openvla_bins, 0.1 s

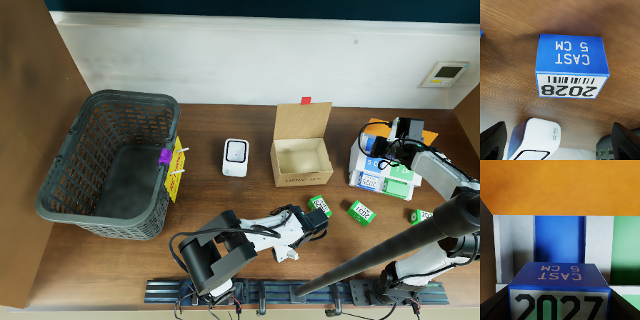R 493 -39 985, 13 -11 98, 96 25 -10, 58. L 73 198 885, -32 6 95, -85 42 -31, 75. Camera 940, 4 -54 -84

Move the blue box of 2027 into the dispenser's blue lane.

128 128 128 128 128 128 133 128 128 128 128 128 128 194
